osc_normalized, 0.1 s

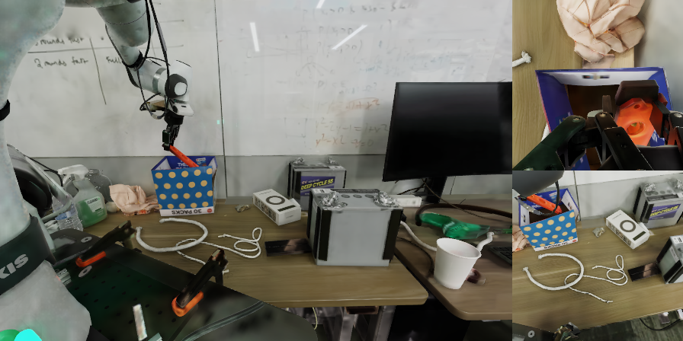R 633 469 309, -5 35 -94, 89 44 12, 40. Camera -10 -283 492, 85 43 -31, 44 -90 -1

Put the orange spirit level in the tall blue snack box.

[0.015, -0.007, -0.080, 0.007, 0.001, -0.002, 0.97]
